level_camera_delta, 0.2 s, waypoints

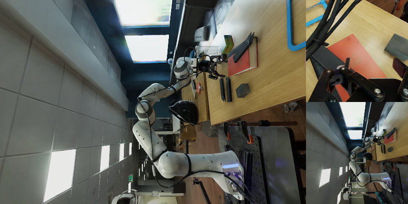R 820 405 -438, -51 72 47, 73 8 68, 88. Camera 516, 96 -4 -28, 4 100 0

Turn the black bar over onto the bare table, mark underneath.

R490496480506471514501
